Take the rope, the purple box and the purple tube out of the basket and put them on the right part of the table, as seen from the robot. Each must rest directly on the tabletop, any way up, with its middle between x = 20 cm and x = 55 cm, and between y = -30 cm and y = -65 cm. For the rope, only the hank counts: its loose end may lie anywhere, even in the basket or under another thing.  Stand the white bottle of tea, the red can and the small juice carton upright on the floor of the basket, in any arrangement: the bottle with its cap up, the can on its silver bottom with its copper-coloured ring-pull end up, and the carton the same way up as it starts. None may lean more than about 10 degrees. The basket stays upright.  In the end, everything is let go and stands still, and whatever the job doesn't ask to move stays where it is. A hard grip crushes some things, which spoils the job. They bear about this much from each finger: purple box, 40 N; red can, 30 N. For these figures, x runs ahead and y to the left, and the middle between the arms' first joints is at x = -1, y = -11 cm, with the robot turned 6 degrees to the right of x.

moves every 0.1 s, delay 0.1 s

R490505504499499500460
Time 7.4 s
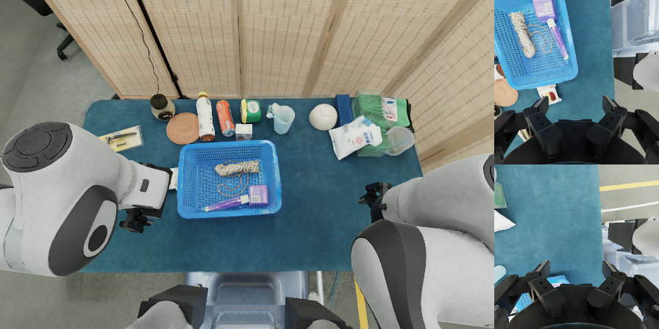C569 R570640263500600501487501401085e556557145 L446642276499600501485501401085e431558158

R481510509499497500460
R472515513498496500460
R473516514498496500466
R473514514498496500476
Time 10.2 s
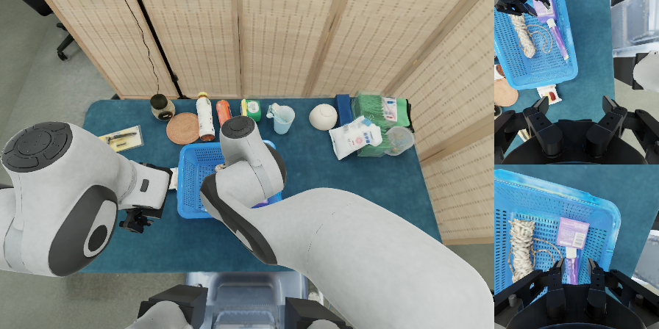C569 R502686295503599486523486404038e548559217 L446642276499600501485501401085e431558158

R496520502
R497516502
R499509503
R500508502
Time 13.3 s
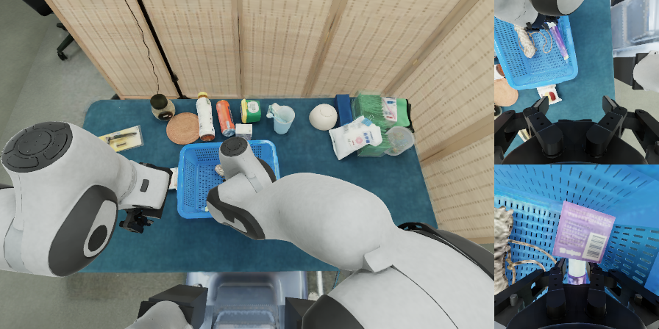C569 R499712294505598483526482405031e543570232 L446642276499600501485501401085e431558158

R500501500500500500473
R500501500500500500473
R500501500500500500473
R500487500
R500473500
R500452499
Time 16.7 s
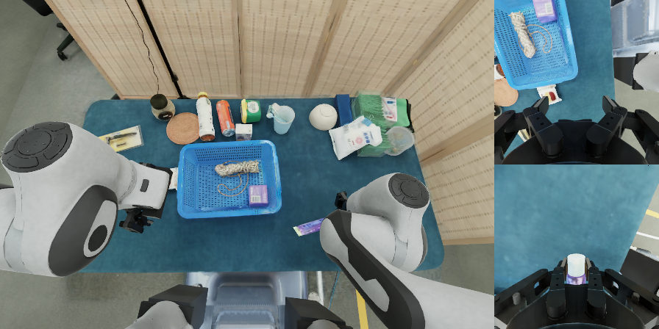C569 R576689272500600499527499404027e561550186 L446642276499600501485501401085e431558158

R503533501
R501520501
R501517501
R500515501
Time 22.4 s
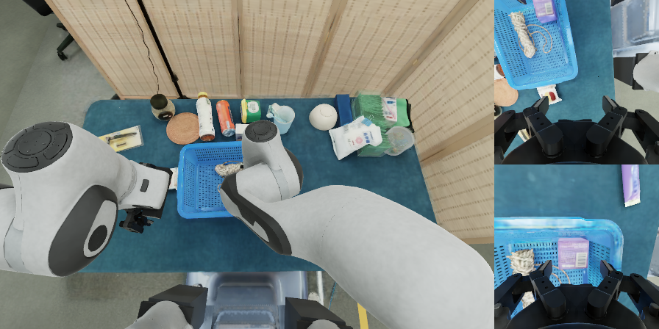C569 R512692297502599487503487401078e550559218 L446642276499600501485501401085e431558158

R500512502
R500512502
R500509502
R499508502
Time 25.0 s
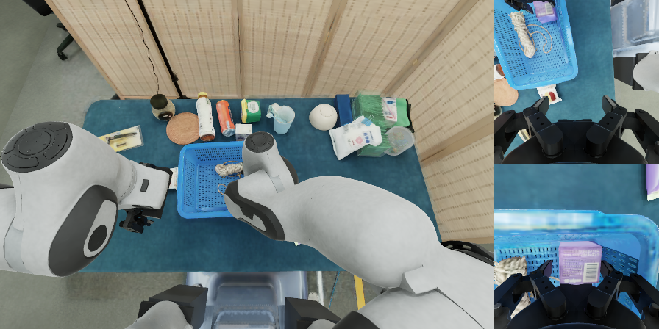C569 R512707298502599487503487401078e548566228 L446642276499600501485501401085e431558158

R500506502
R500506501
R500504501500501499460
R500501501500501499460
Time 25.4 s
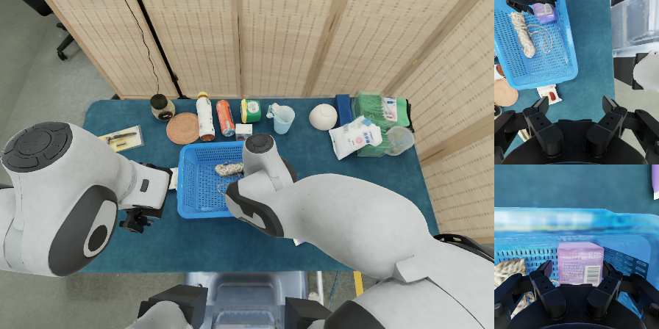C569 R512710298502599487503487401077e548567229 L446642276499600501485501401085e431558158

R500500500500500499460
R500500500500500500460
R500501499500500500460
R500501499500500500460
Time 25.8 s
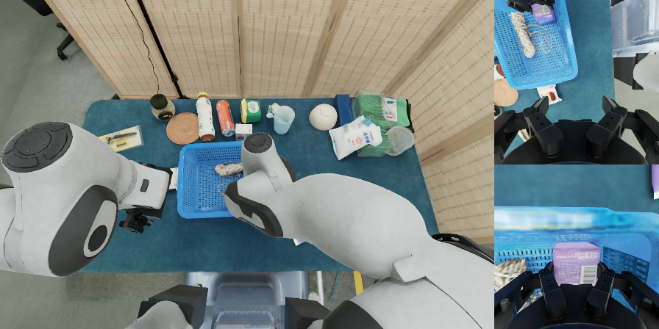C569 R512709299503599488503488401059e548567229 L446642276499600501485501401085e431558158

R500501499500500500460
R500487499
R500474499
R501452499
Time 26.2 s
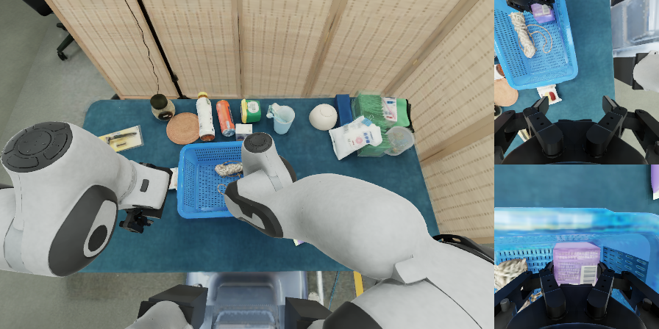C569 R512707299503599488502488401059e548566228 L446642276499600501485501401085e431558158

R501442498
R510443499
R518449500
R526465502
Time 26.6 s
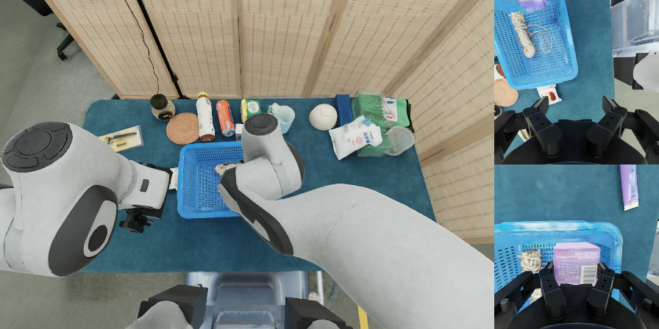C569 R514685299503599488502488401059e551558216 L446642276499600501485501401085e431558158

R529477503
R531490503500500501490
R532494503
R533495503
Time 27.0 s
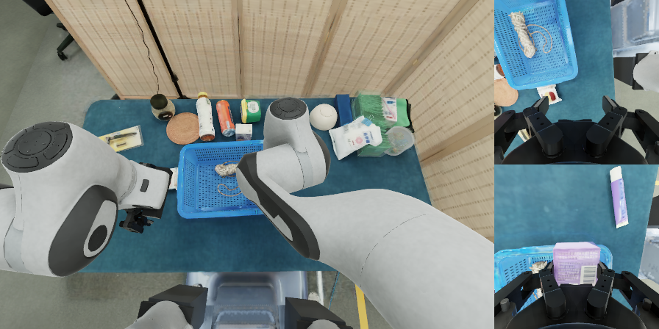C569 R527677301503599488502488401059e554555210 L446642276499600501485501401085e431558158

R532497504501499500490
R533499504
R533499504
R533502504501500501490
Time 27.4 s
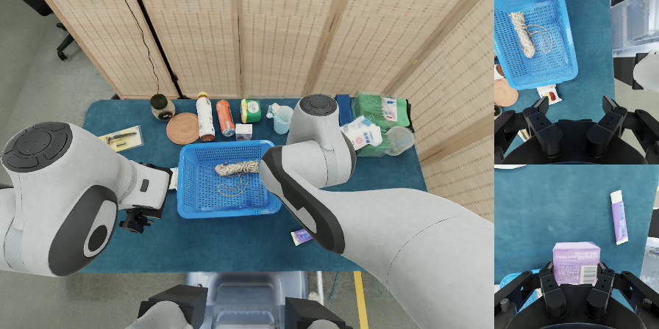C569 R541677303503599489502489401059e557555209 L446642276499600501485501401085e431558158

R532506505
R529514504
R525520504
R519526504
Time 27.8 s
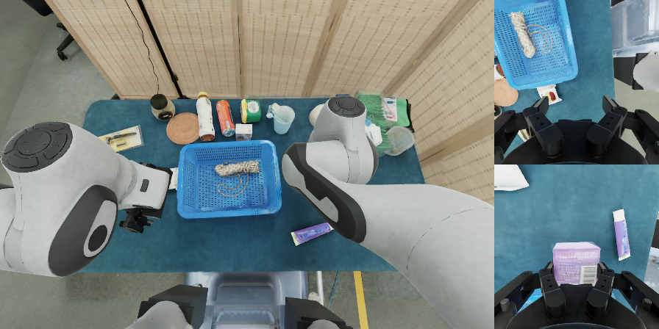C569 R554681305502599490502490401059e559555211 L446642276499600501485501401085e431558158

R515529503501499500490
R508532502
R503532501
R501518501
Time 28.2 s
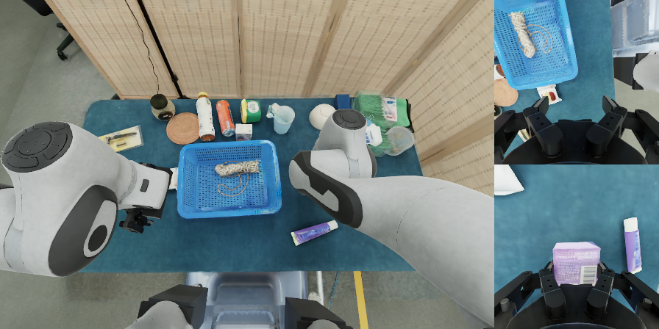C569 R560694306502599490503490401059e561559218 L446642276499600501485501401085e431558158

R501514501
R500513500
R500519500
R500515501
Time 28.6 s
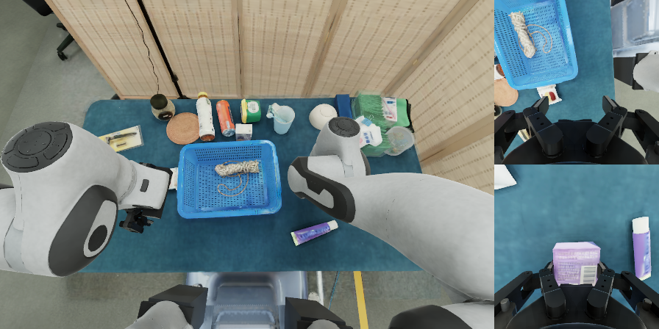C569 R560702306502599490503490401059e562562223 L446642276499600501485501401085e431558158

R500508501
R500505501
R499508500
R500508501
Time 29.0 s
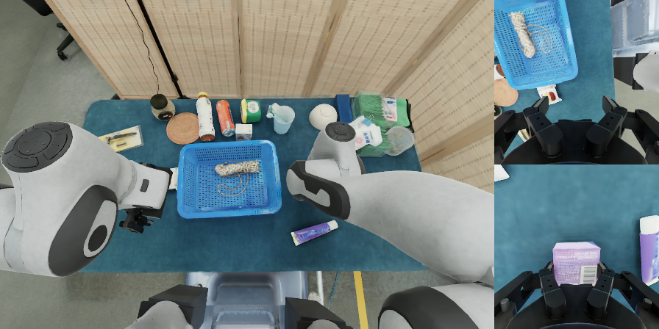C569 R560707306502600490503490401059e562564227 L446642276499600501485501401085e431558158

R500506501
R500505501
R500506501
R500503501
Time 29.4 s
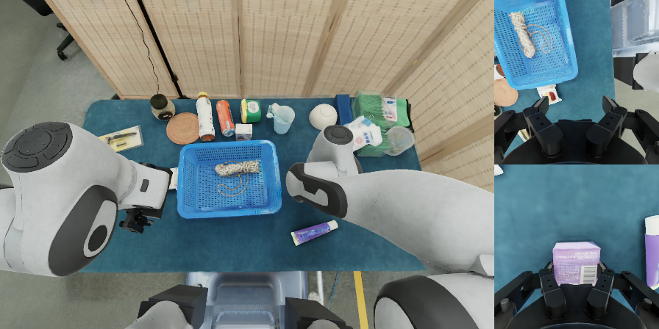C569 R560710306502600490503490401059e562565229 L446642276499600501485501401085e431558158

R500500501501500500522
R500499501501500500522
R500499501501500500522
R500499500500500500515
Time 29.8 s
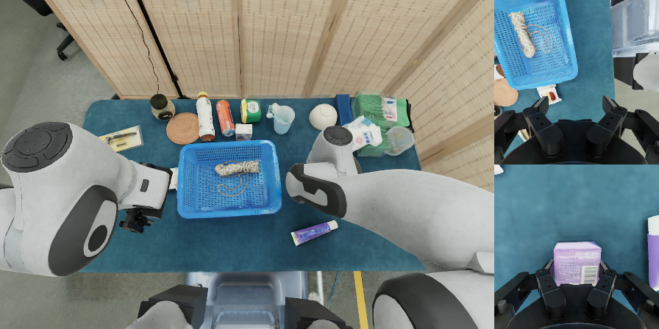C569 R560710306502600491503491400070e562566229 L446642276499600501485501401085e431558158

R500499500500500500506
hold
hold
R500486500
R500472500
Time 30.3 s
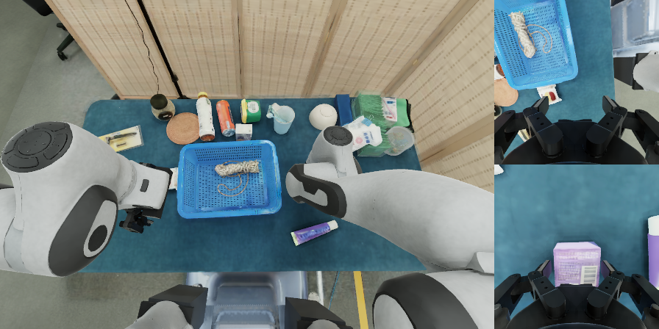C569 R560710306502600491503491400081e562565228 L446642276499600501485501401085e431558158

R499453499
R497446498
R489448500500500501479
R481453503501499501479
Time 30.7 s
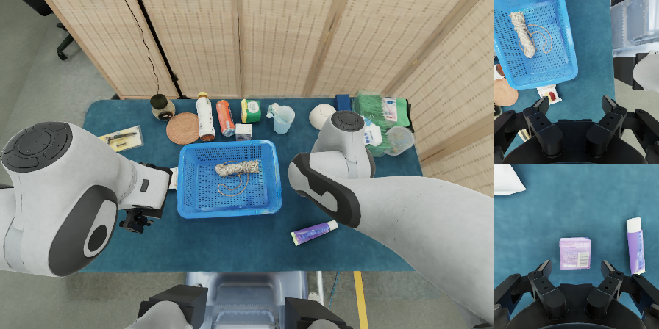C569 R559691307503600492503492400079e561558217 L446642276499600501485501401085e431558158

R471469505502499501482
R469480506503499501492
R468493506503499501500
R468496508503499501500
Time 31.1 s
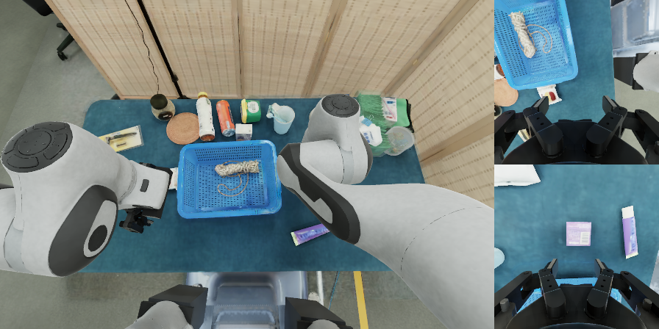C569 R548678309502600495505495400060e558555210 L446642276499600501485501401085e431558158

R466499508503499501500
R465500509504499501500
R466502510504499501500
R467501509504499500500
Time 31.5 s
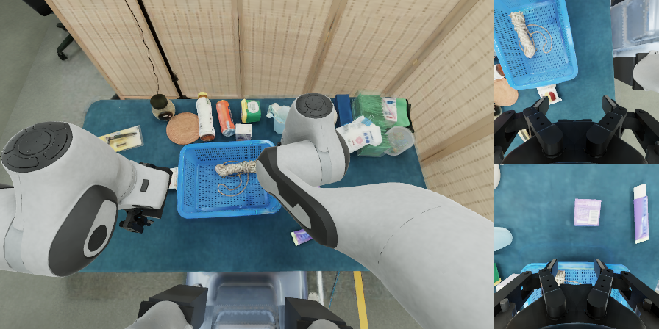C569 R534677312501600501506501400060e555556211 L446642276499600501485501401085e431558158

R467501510503499500500
R467501509504498501500
R467501510504498501500
R468501509504499501500
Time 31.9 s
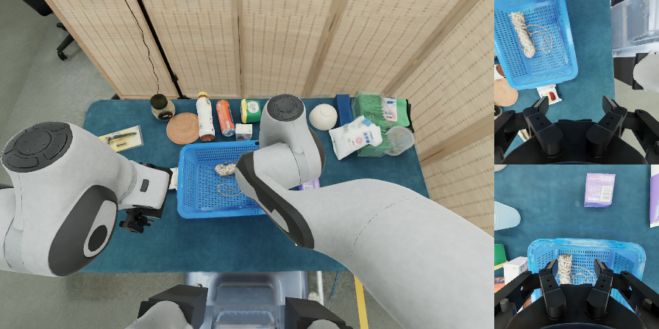C569 R520677316500600506509506401060e552557214 L446642276499600501485501401085e431558158

R466501509503499500500
R466502510503499500500
R467506510504499500500
R468509510504499501500
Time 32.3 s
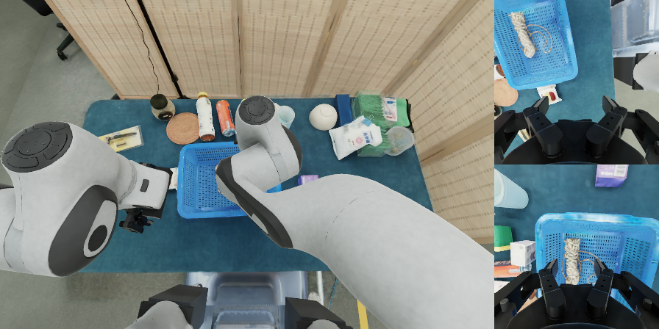C569 R506678319500599511511511401060e549560218 L446642276499600501485501401085e431558158

R472517508503499501500
R475522507502499501500
R486516505
R493515504
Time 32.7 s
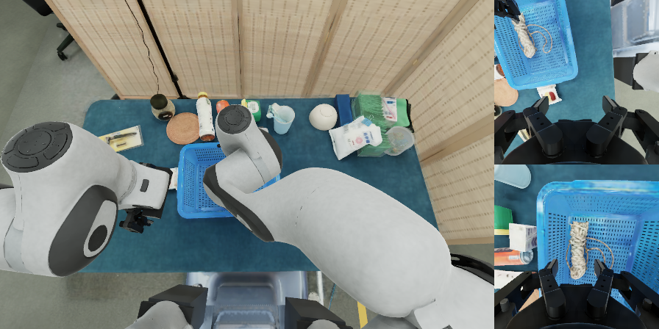C569 R495685322498599515512515402060e545564224 L446642276499600501485501401085e431558158

R497514503502500500500
R494520503
R494516501
R498509502
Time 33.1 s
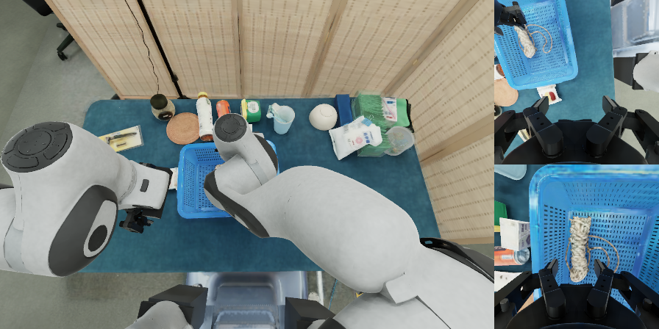C569 R493691323498599516512516402060e543567228 L446642276499600501485501401085e431558158

R500507502
R499510501
R498510501
R499507502
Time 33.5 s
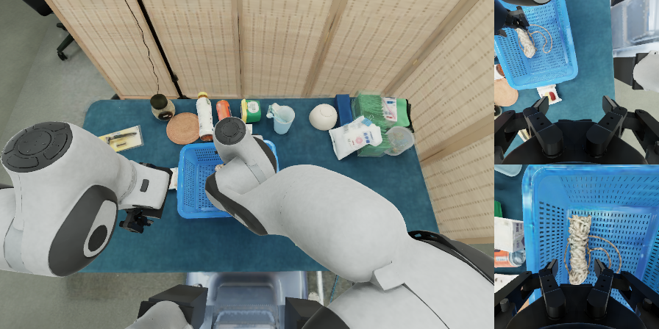C569 R492695323498599516512516402060e543568230 L446642276499600501485501401085e431558158

R500507501
R499508501
R499506501
R499503501
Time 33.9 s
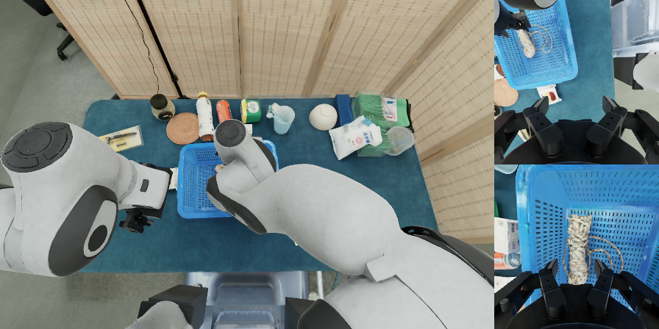C569 R492697323498599516512516402060e542570231 L446642276499600501485501401085e431558158

hold
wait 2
R499510502
R498518502
R498516502501500500500
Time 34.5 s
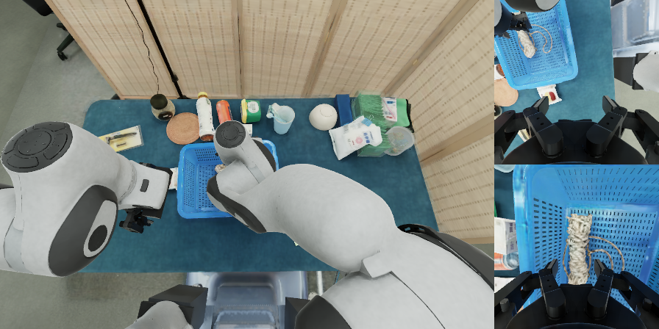C569 R492700323498599516512516402060e542571232 L446642276499600501485501401085e431558158

R499512501
R500509501
R500512500
R500509501
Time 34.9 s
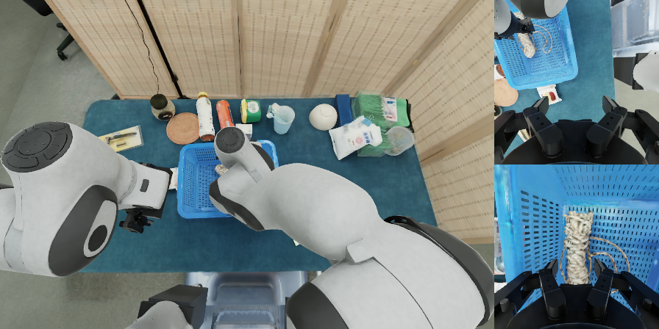C569 R492706323498599517512517402060e540573235 L446642276499600501485501401085e431558158

R500505501
R500505500
R499508500
R499509500
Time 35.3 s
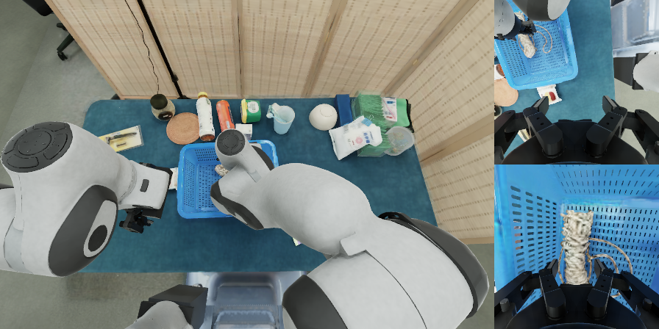C569 R492708323498599517512517402060e539575236 L446642276499600501485501401085e431558158

R500507501
R500504501
R500502501500500500460
R500501501500500500460
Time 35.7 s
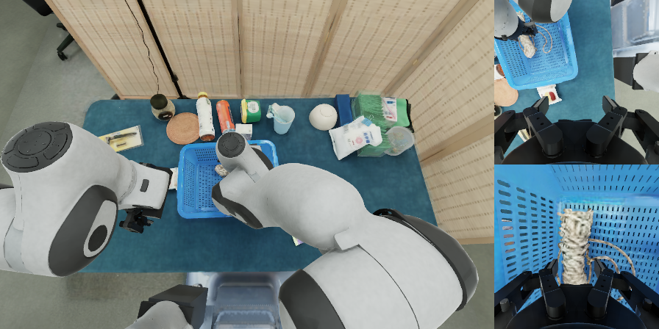C569 R492711323498599517512517402058e539577237 L446642276499600501485501401085e431558158

R500501500500500500460
R500501500500500500460
R500502499500500500463
R500503497500501500470
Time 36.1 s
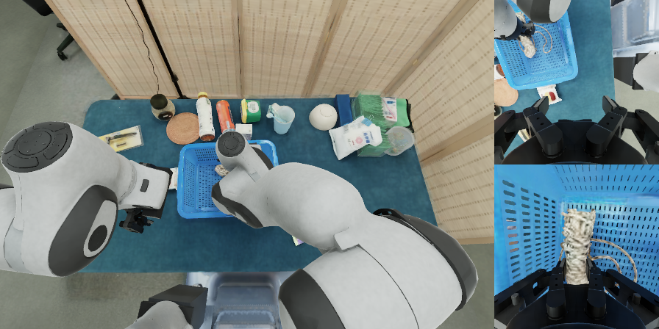C569 R492711324498598518512518402030e539577237 L446642276499600501485501401085e431558158

R500503497500501500470
R500502498499500500470
R500502498
R500502498
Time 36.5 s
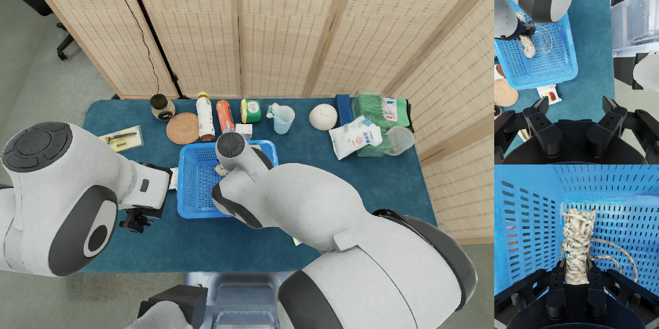C569 R492711324498598518512518402031e539577237 L446642276499600501485501401085e431558158

R500503498
R500502498
R500489498
R500475498
R500462499
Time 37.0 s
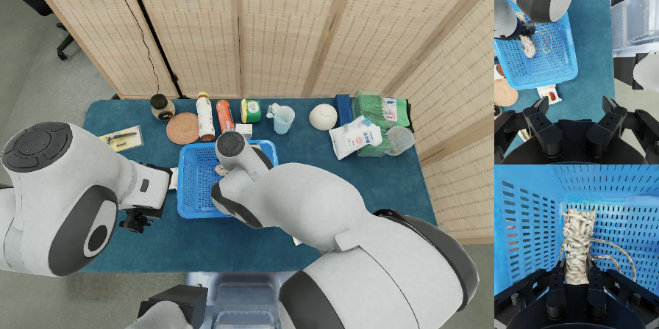C569 R492709324498598517512517402031e539575236 L446642276499600501485501401085e431558158

R501458499
R501463499
R500478499
R501476499
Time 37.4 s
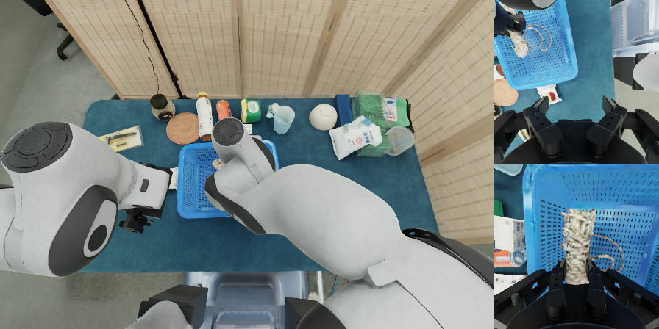C569 R492694324499598517512517402031e542568229 L446642276499600501485501401085e431558158

R501470499
R503459499
R502470498
R508478496
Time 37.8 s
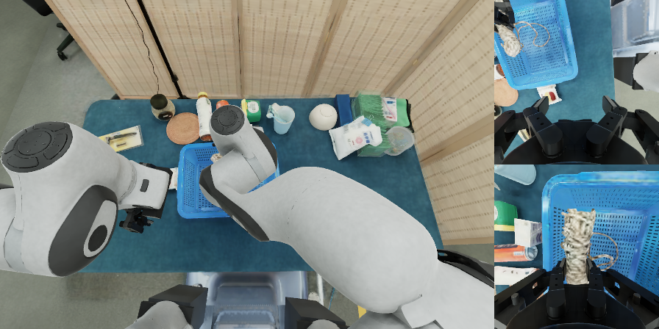C569 R492682324499598517512517402031e544564224 L446642276499600501485501401085e431558158

R515477496
R519469496
R522474493499500500490
R525485490
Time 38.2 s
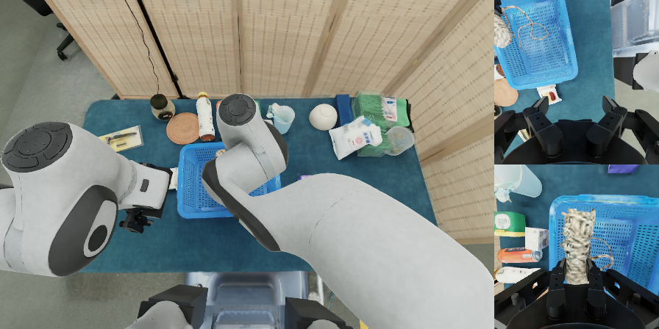C569 R499672322499599517511517402031e547559217 L446642276499600501485501401085e431558158

R533492491498500501490
R534492491
R532496491499499500490
R531498491
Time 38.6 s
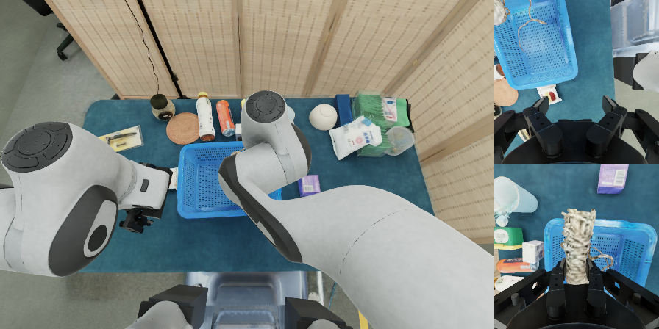C569 R512669319499599514511514402031e551556211 L446642276499600501485501401085e431558158

R532497491499500500490
R534497491
R533497491499499501490
R532497491499499501490
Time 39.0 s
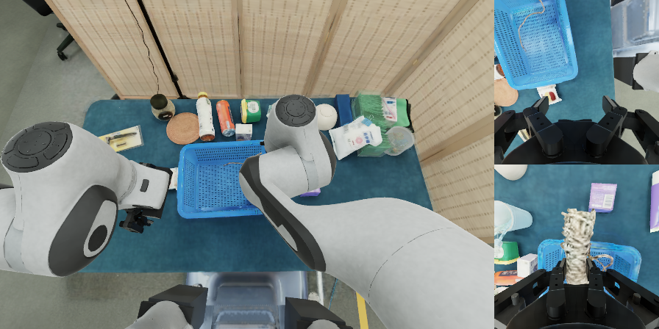C569 R526670315499599513511513401031e554554206 L446642276499600501485501401085e431558158

R532497491 L505503508500496500489
R532497491499500500490 L510507515500491499489
R532498491 L516511525500487499492
R533497492498500500490 L517512528501486499500
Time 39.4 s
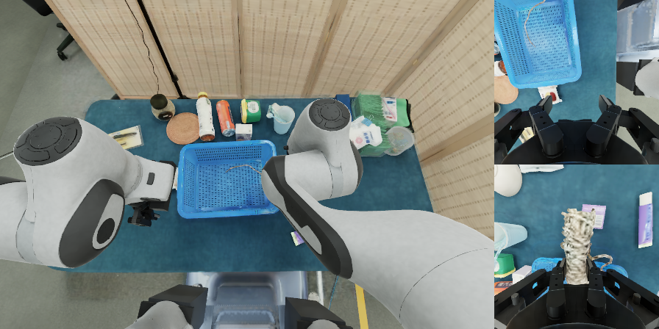C569 R539670311499599511512511401031e556552201 L449644280500600502494501400074e432556162

R533497491 L517510528501486499500
R532497491 L517511527500485499500
R532497491499499500490 L517511528500485499500
R532498491 L518512529501485499500
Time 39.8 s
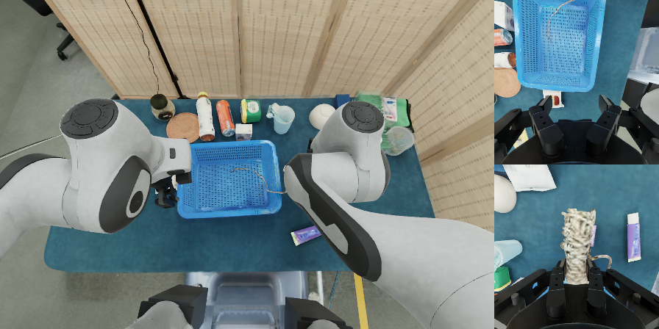C569 R553669307500600509512509401031e559551198 L456649291501600502516502401074e436551176

R533497492 L517511527501485499500
R532497491499500501490 L516511527501485499500
R532497491 L517511528500485499500
R532497492499500500490 L518512528500486499500
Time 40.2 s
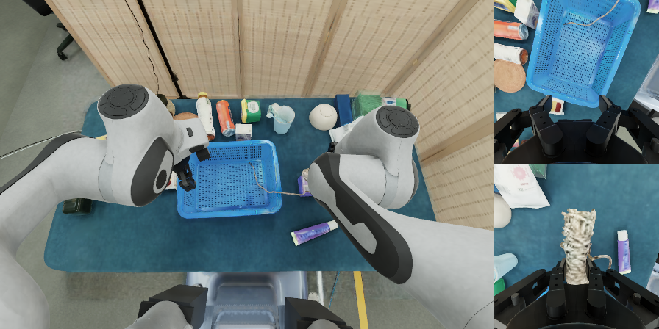C569 R568669304499600507512507401031e561551196 L463654302502600504539503408074e439550189

R532497491499500500490 L518511528500486499500
R532497491 L516511528501485499500
R533497492499499500490 L516511528501485499500
R533498491 L517512528501485500500
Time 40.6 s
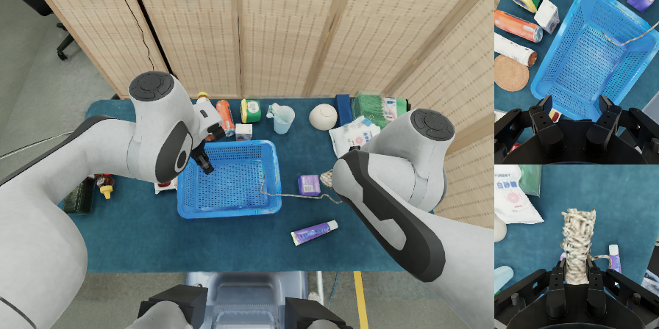C569 R581669300499600505511505401031e563551195 L470658313503600505558502419074e441550203

R533498491498499500490 L517512528501485500500
R533497492 L517511528501486499500
R533498493498500499490 L516511528500486499500
R533500493 L517511528500485499500
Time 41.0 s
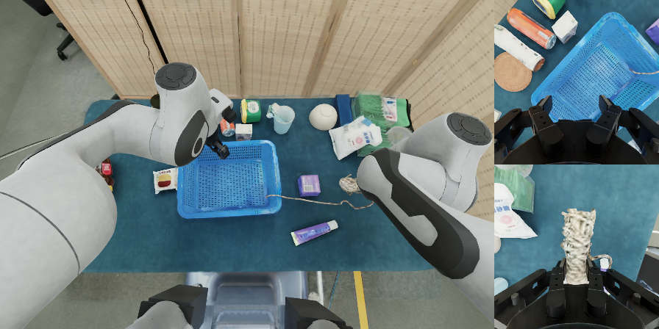C569 R595669296499600503512503401031e565551194 L477663324503600507575502434074e442553216

R532504493 L519512528501485500500
R532507493499499500490 L518512528501485499500
R529515494 L516512528501485499500
R525520496 L516511529500486499500
